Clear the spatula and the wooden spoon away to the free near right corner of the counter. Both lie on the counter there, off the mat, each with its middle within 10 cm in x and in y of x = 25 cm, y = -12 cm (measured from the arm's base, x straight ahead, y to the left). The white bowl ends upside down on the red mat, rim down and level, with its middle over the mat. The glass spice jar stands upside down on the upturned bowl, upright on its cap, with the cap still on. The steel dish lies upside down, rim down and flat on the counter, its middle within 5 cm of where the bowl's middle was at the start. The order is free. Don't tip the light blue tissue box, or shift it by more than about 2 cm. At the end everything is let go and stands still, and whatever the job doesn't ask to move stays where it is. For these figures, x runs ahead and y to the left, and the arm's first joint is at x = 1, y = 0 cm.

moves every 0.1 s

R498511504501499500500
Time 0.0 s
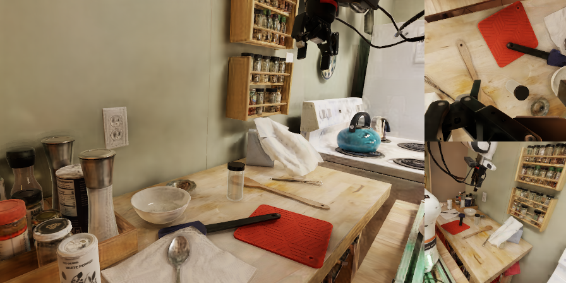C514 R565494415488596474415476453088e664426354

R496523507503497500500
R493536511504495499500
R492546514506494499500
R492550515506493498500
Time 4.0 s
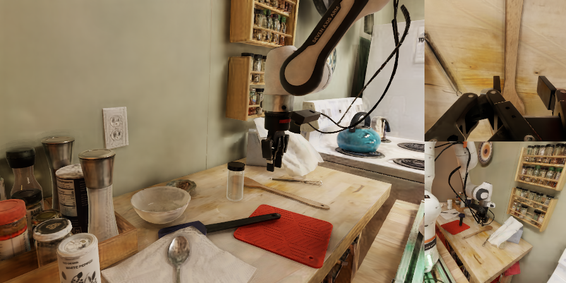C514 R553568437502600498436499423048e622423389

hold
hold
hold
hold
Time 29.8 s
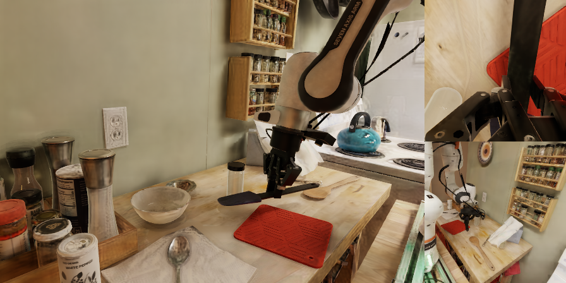C514 R546574405485599495533500406028e622422381

R548491527501490500490
R549489525500490500490
R549489523500490500490
R537489514500492501490
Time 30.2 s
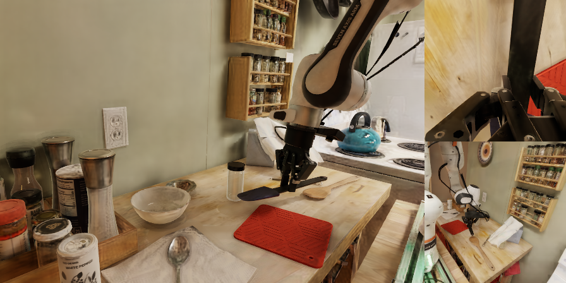C514 R557574414486599494540500408028e626421380

R537490513499492501490
R539490513499492501490
R545490516499491500490
R536491512499493500490
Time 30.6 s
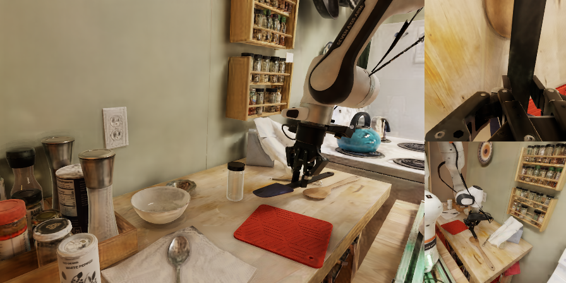C514 R568573421486599493547500412028e632420379

R538491512499492500490
R540491512500491500490
R546491515500490500490
R537492510500492500490
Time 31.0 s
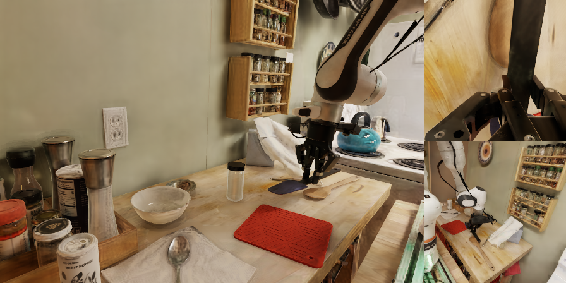C514 R578572426487599492553500415028e637420377

R539491509499492501490
R540491509499491501490
R546492511500490501490
R537492507500492500490
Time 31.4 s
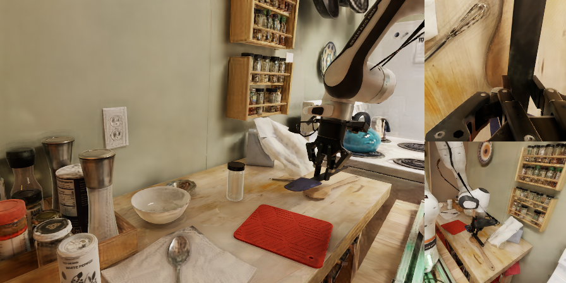C514 R589572431488599491558500419028e641420376

R538492506500492500490e519501477
R539492505500492500490
R546492508500491501490
R536493505500492500490
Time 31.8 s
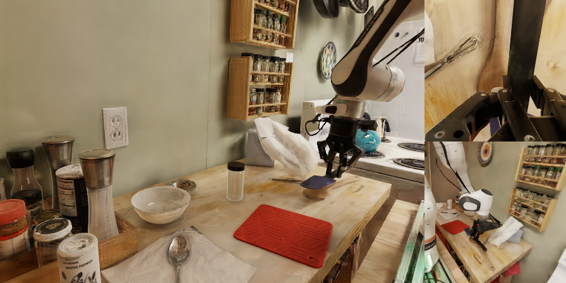C514 R600571436488599490563500423028e643420373

R538493503500492500490
R539493502500492500490
R545493503500491500490
R536493501501493500490e490503473
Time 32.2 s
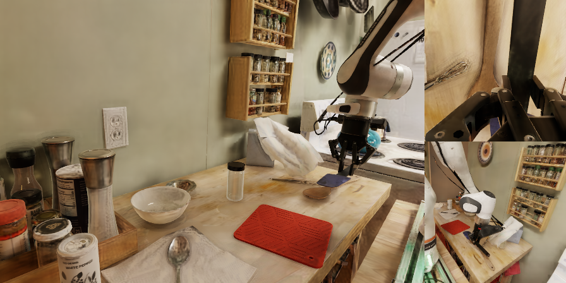C514 R609570438488599489568500426028e642420370

R537500500501493499490e487502483
R536505499501493499490
R536509498500493500490
R527516497499496501490
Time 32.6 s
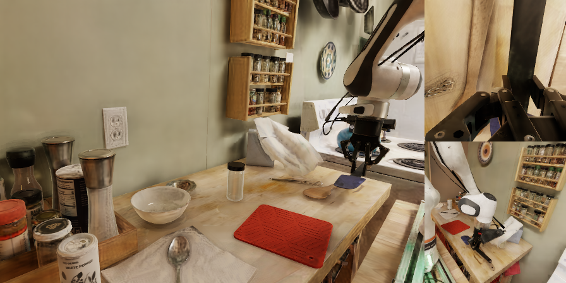C514 R620571440489599489572500431028e638420369

R517521498
R510524498
R506524498
R505521499
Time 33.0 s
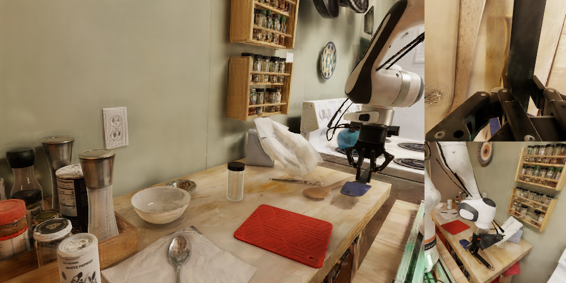C514 R625577439489599488573500432028e637420377

R502515500
R500512501
R498510502
R498510502501500500490
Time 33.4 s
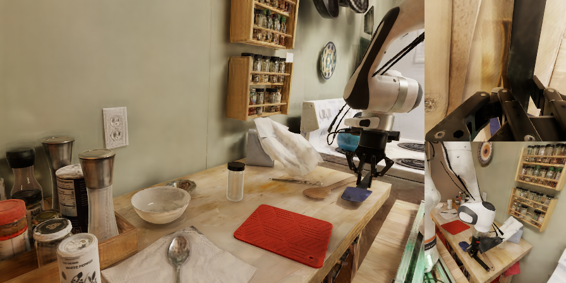C514 R626581439489599488573499432028e636421384

R498510502
R498510501
R499507501
R499505501
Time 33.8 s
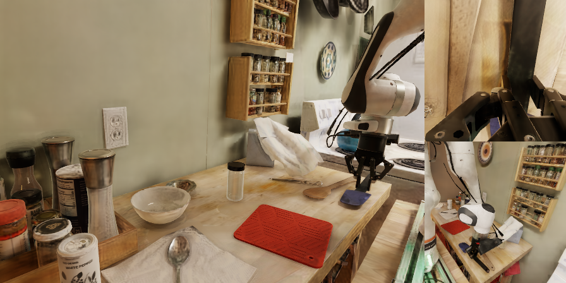C514 R626583439490599488573499432028e635421388

R499502501
hold
hold
hold
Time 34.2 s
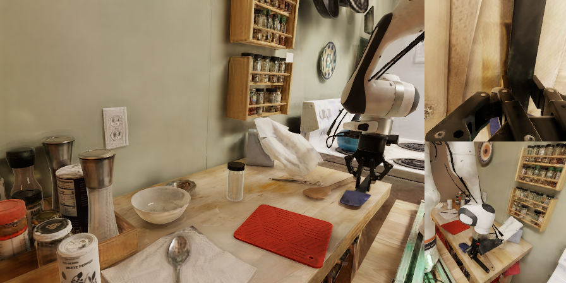C514 R626584439490599487573499432028e635421389

hold
hold
hold
hold
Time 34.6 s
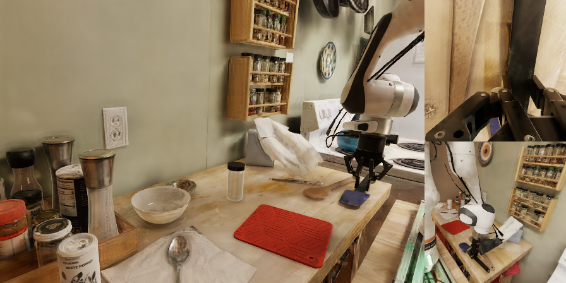C514 R625584440489599488573500432028e635421389

hold
R501500499500501500519
R501500499500500500519
R501500499500500500519
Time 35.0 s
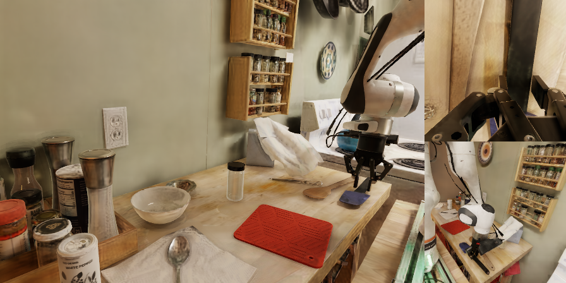C514 R625584440489599488573500432035e635421389

R501499499500500500512
R501487500
R502474502
R490456500502500501500
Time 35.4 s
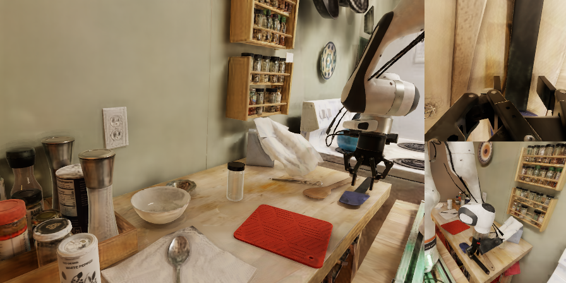C514 R625582440489599488574500432047e635421385

R479440497503500502500
R467444493504500502500e487507395
R462454488505500501500e475513401
R461468483504500501500
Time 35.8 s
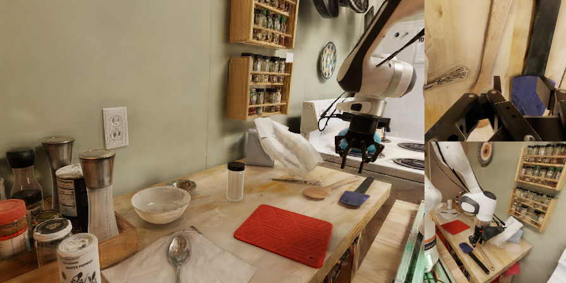C514 R613568441484598492574507434047e633421364

R476482483
R477487483502500499500
R471489484501501500500
R462488483502501501500
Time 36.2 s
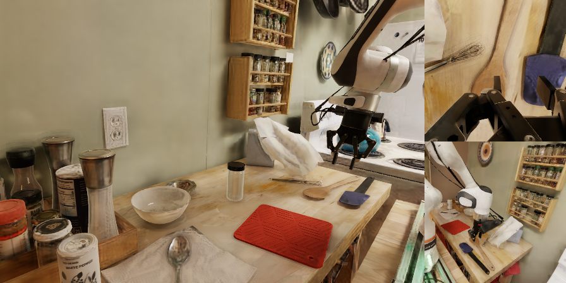C514 R604565438483598496576510435047e631424353

R469490485
R466489485501501500500
R463488485501501501500
R457487484502501501500
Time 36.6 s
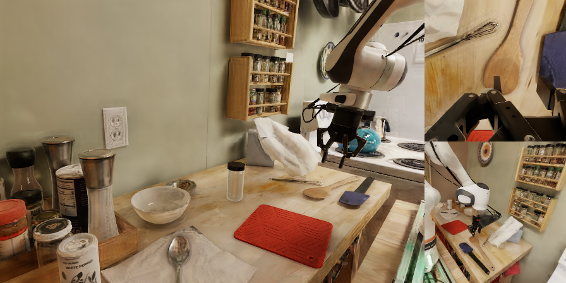C514 R594563435481598498576513436047e632425348

R464488487
R462488487502501501500
R460489487503501501500
R455489486503501501500
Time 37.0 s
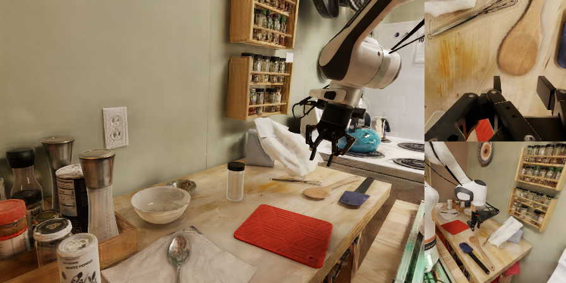C514 R583560431479598500576516438047e634426345

R464491490503501501500
R462491489503501501500
R460492488503501501500
R454492485503501501500
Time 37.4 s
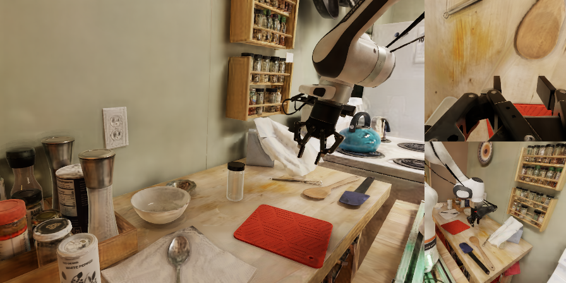C514 R574558429477597502577519439047e635427343

R462494487
R460496484502501501500
R458497483502502502500
R452498480502501502500
